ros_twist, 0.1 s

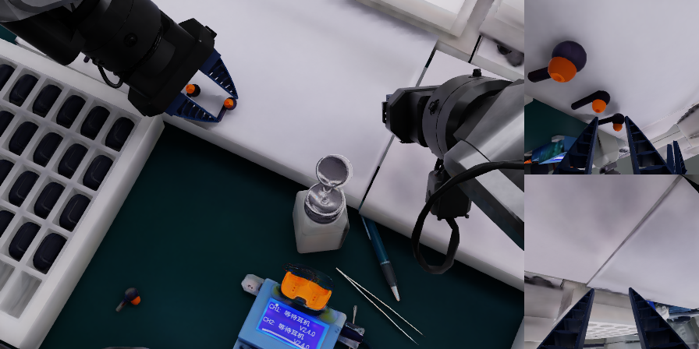R 542 -30 114, 44 29 -85, -52 86 3, 44. L 455 183 64, 12 -55 -82, 91 -27 32, 33. Camera 146 -20 861, 29 14 -95, 43 -90 0

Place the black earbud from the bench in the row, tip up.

right_twist: {linear: {x: 0.000, y: 0.000, z: 0.000}, angular: {x: 0.00, y: 0.00, z: 0.00}}
right_gripper: {position: 0.045}
left_twist: {linear: {x: 0.007, y: -0.004, z: 0.005}, angular: {x: -0.05, y: -0.05, z: 0.01}}
left_gripper: {position: 0.045}
